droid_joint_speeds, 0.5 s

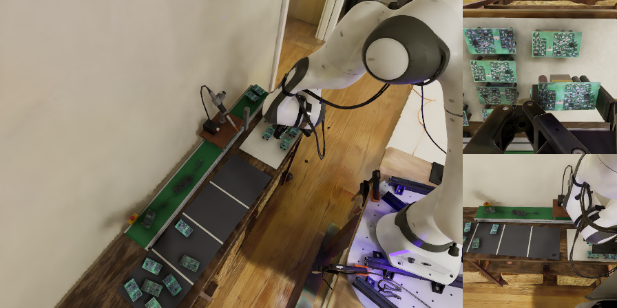R joints -19 39 0 -128 46 177 -62, 482 -224 89, 16 -2 -99, 4 100 -1, 61. Camera 311 430 993, 27 -43 -86, -85 -53 0

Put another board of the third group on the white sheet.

[-0.09, 0.15, 0.06, 0.10, -0.01, 0.05, -0.05, 0.76]
